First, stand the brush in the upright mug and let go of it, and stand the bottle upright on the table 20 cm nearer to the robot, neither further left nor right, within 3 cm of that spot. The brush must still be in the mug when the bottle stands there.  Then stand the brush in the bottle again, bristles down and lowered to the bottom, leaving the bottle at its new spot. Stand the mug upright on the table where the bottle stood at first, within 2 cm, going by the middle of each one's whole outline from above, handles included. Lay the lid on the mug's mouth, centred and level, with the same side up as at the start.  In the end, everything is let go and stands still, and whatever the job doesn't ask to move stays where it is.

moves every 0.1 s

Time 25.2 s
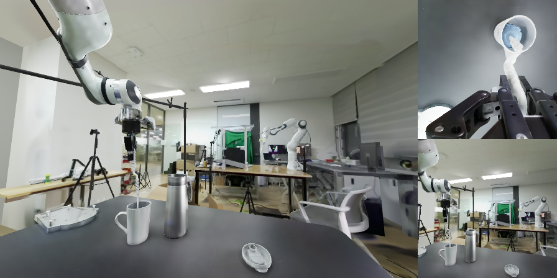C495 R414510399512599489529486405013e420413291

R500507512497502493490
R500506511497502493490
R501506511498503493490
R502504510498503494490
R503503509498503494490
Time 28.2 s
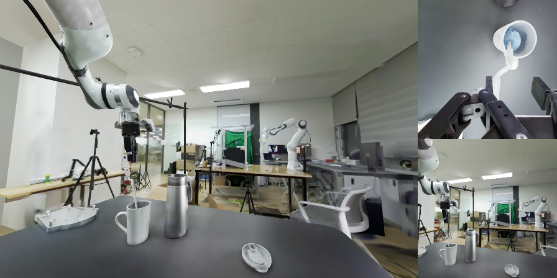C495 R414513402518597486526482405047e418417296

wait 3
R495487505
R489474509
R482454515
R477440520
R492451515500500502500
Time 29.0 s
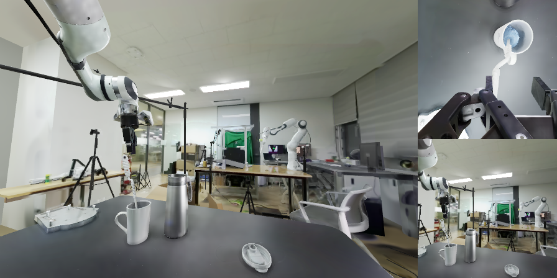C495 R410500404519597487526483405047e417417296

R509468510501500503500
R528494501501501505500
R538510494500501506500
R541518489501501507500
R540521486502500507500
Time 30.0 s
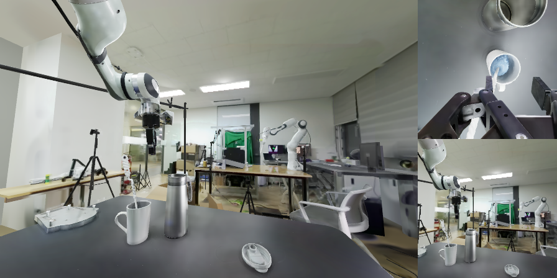C495 R439504399511599492526489404047e426410288

R537517483504500506500
R537517485504500506500
R537516486504500506500
R536516487504500506500
R533514488505500506500
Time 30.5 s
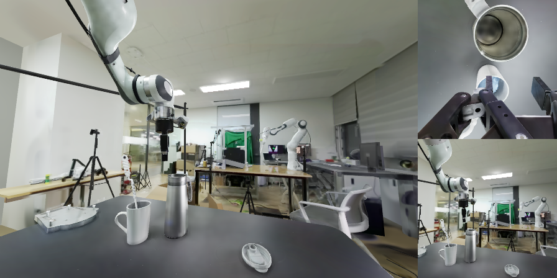C495 R455511392506600494526493404047e431408283

R528512491504500506500
R523510493504500505500
R514506497504500504500
R510504499503500504495
R507503500503500503495
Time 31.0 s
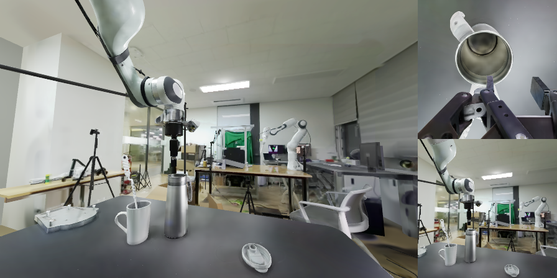C495 R464515388503600496526496403044e434408281

R507503501503500503500
R507503502503500503500
R506503502503500503500
R506502502503500503500
R506502502503500503500
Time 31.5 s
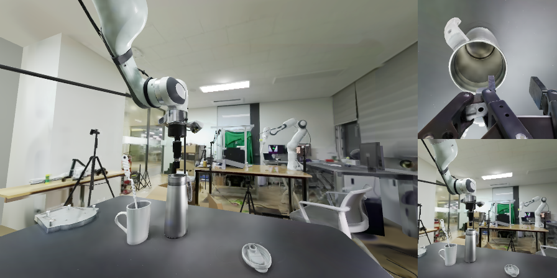C495 R467516387502600497525497403042e435408281

R505502503503500503500
R502501504503500503500
R500500505502500503500
R498499505502499502500
R498499506502499502500
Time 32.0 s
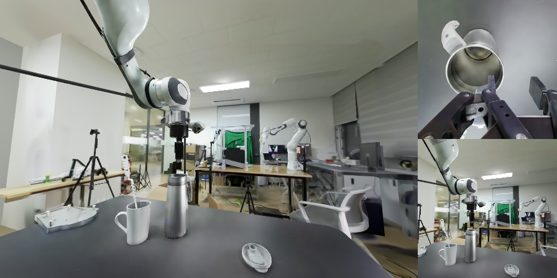C495 R469517386502600498525498403042e435408281

R497499506502500502500
R497499506502500502500
R498499505
R499499504
R500499503
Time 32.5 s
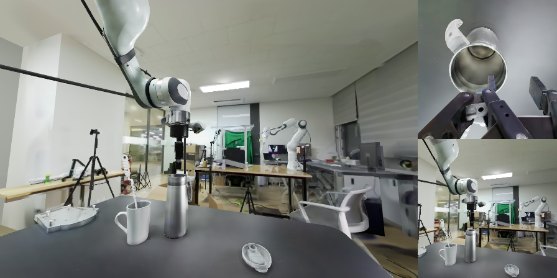C495 R468517387500600499526500403042e435408281

R499499502
R499499502
hold
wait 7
R500514500
R500527500
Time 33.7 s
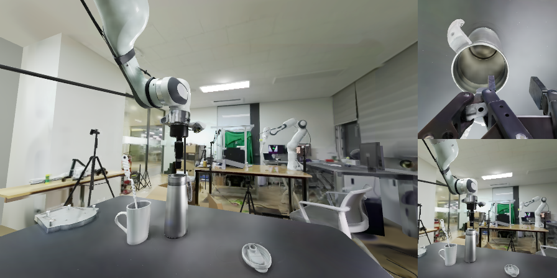C495 R468517388500600500526500403042e435408281

R500537500
R500542500
R500538500
R500531500
R500524500
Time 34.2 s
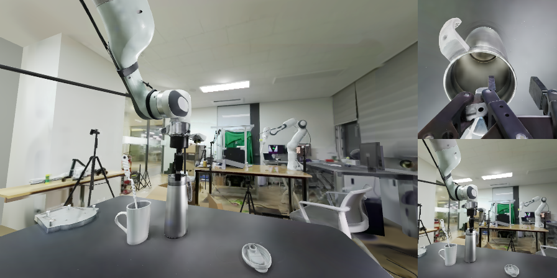C495 R468529388498600499525500403042e437411285

R501518499
R501513498
R501509498
R501507498
R501506498
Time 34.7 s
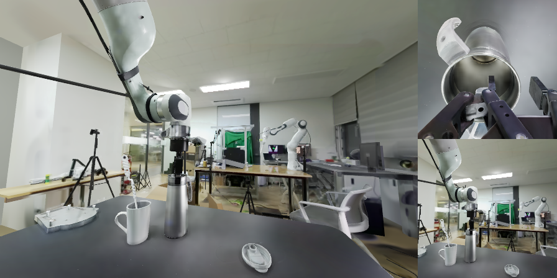C495 R468531388498600500525500403042e438412286

R502506498
R502506497
R502505497500500498460
R501504498500500498460
R501502499500500499462
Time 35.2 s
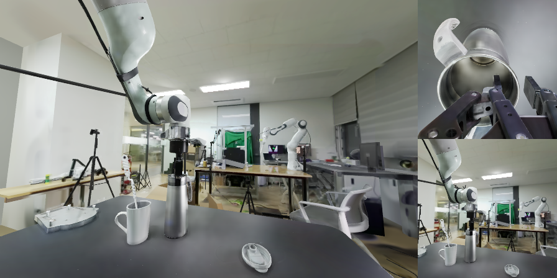C495 R468533388499600500526500404025e438412286

R501500500500501499470
R500499500500501500479
R500499500500501500488
R500499500500500500494
R500499500500500500494
R500499500500500500494
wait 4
R500492500
R500484500
R500484500
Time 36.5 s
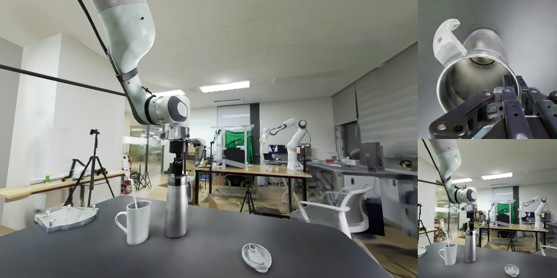C495 R468533388500600500526500403006e438412286

R500485500
R500486499
R499487499
R499488498
R499488498
R499489499
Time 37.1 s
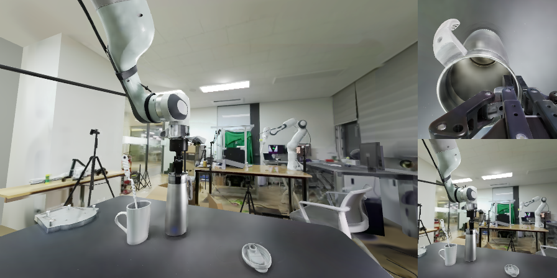C495 R468530388500600500526500403006e438411285

R499492500
R499496500
hold
R500502501
R500502501
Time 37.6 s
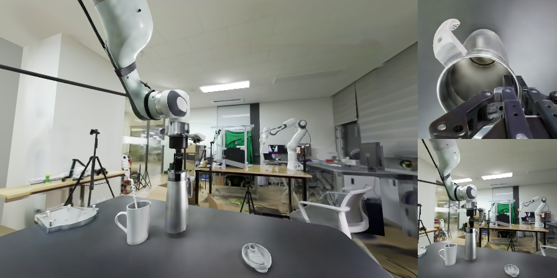C495 R468528387500600500526500403006e437410284

R500502501
R500502502
R499502502
R499502502
R499502502
R500502502
R500502502
R500501502
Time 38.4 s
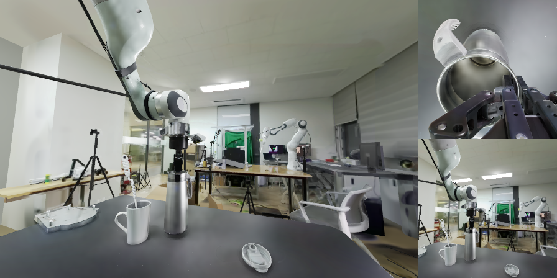C495 R468529387500600500526500403006e437411285

R500500502
R500500502
R498493491
R495487479
R494486464
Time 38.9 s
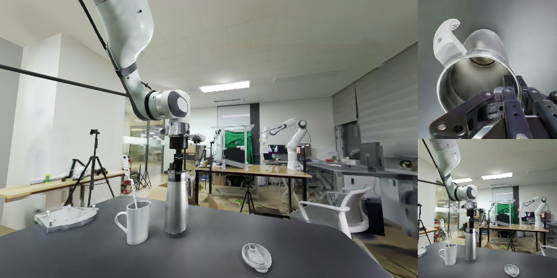C495 R468528387500600500525500403006e437410284

R493486449
R493487439
R490489436
R488491436
R485493437
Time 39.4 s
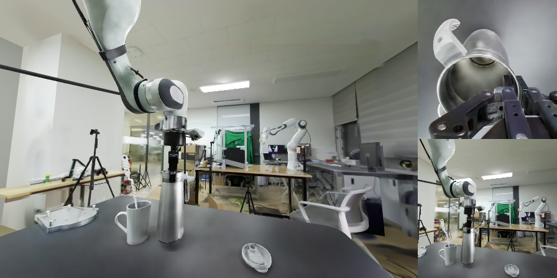C495 R466526370499600498524498403006e433403273

R479494439502498499494
R473494442502498499494
R470494445503498499494
R466494449503498498494
R466495453503498498494
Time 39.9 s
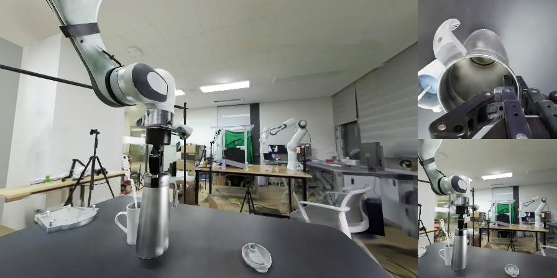C495 R457526354498600497524498403006e425397261

R468496459503498498494
R473496466504499498494
R480501473504499498494
R486506479504499498494
R490508483503500498494
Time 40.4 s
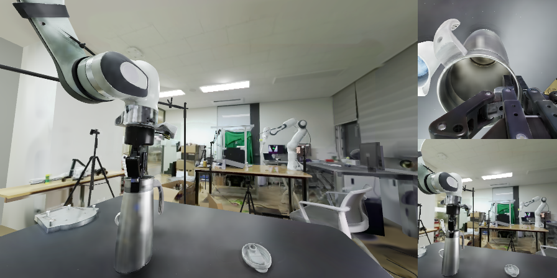C495 R449527345499600498526498403006e419395254

R492507488503500499494
R495506492
R496506494503500499494
R497506496503500499494
R497507496
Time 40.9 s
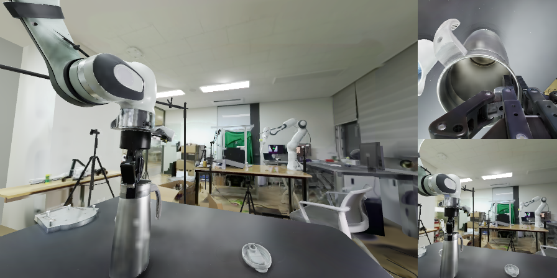C495 R448529343499600498526498403006e419395254

R497507497
R497507498
R497507498
R497505498
R497504498
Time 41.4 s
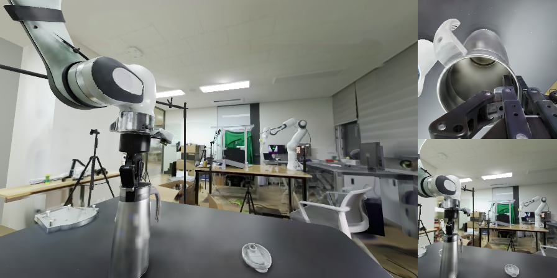C495 R448531343498600498526499403006e419395255

R498502498
R498502498
R498501498502500499536
R498501498502500499536
R498501497502500499534
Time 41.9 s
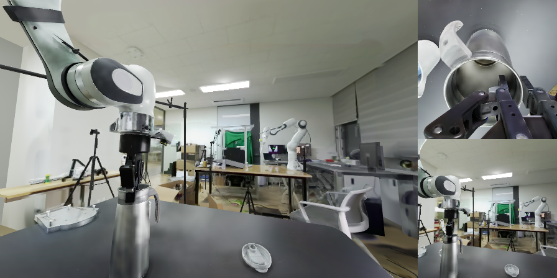C495 R448532344499600500526500403021e419395255

R498501495501500499525
R498501495500500499517
R499500495500501500508
R501500497
R501500498
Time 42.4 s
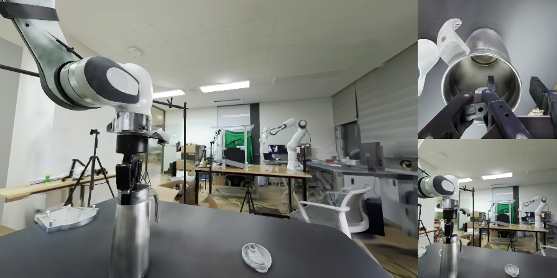C495 R447532342500600500526500403043e418395253

R501500500
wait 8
R500485501
R500471501
R497454507499499498500
R493442511498499497500
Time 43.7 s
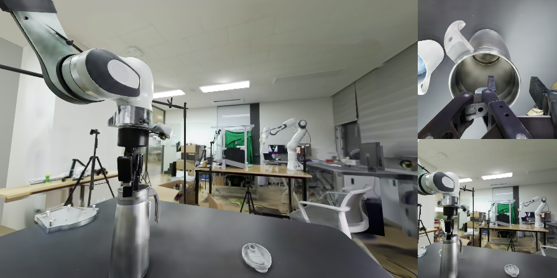C495 R447526344500600501525501403043e417394251

R486446520497498495500
R482456526497499493500
R480468531496499490500
R480477534495499489500
R482481536494499489500
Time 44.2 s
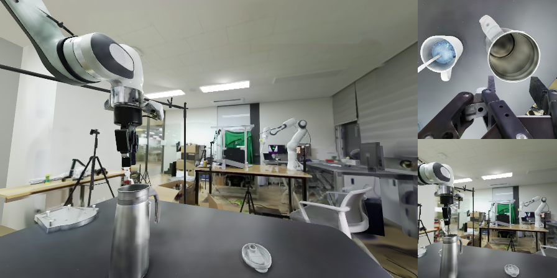C495 R439510354508600501526499404043e413394248

R483483539494499489505
R484484542494499490505
R485485544494499490500
R484487545494499490500
R484488547494500489500
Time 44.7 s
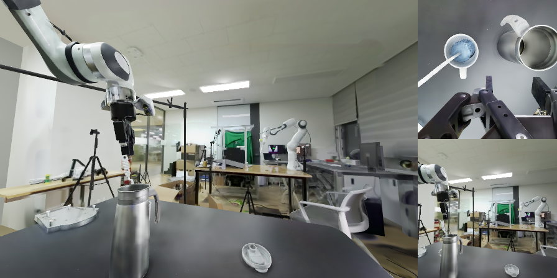C495 R430503367519598498528493404047e415395257

R484489547495500489500
R484491549495500489500
R484492550495500489500
R484493550495500489500
R484494551496501489505
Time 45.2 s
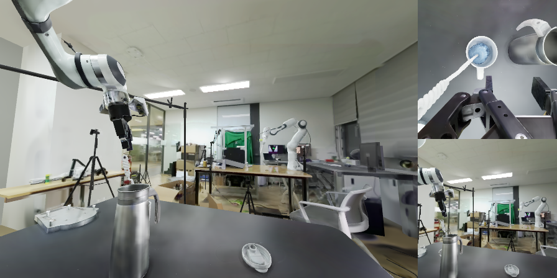C495 R420498382531595495529486405048e417401272

R484495552496501489505
R485496552496501489500
R485497552496501489500
R487498550497502489500
R490499546497502490500
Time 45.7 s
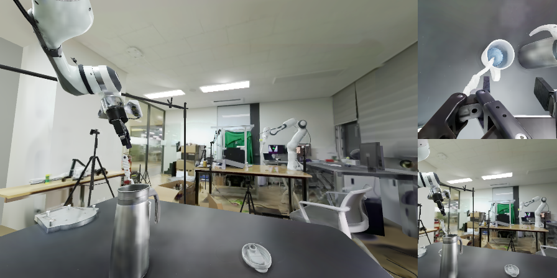C495 R411496397541591493529480406053e415410289

R494500541498502491500
R501501531498503493500
R504501527498503494500
R506500523499503494500
R506499521499502494500
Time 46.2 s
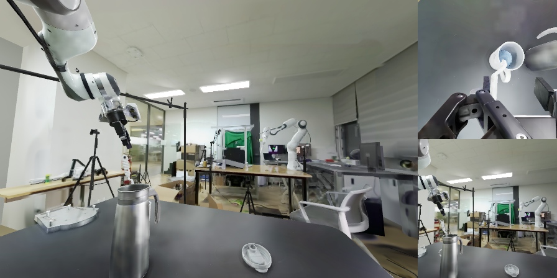C495 R406496406546589491528477407053e411420299

R506499518499502494500
R507500516499502494500
R508500515499502494500
R509500515498502495500
R509500514498501495500
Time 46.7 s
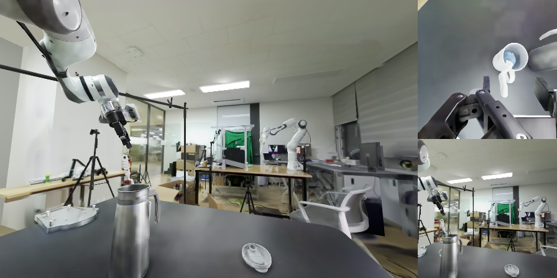C495 R404495410548587491526476407053e408425303

R511501511498501496500
R513501509499500496500
R514501506499500496500
R516500505498500496500
R515500504498500496500
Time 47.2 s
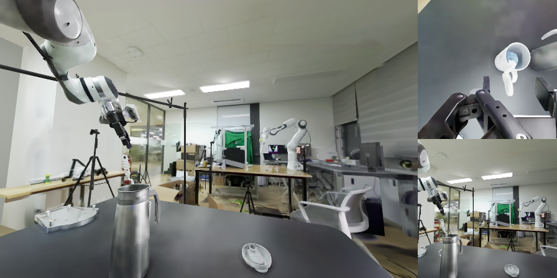C495 R403495411549587491526476406053e407428305

R515500504498500496500
R512502503499500497500
R508502502
R504501501
hold
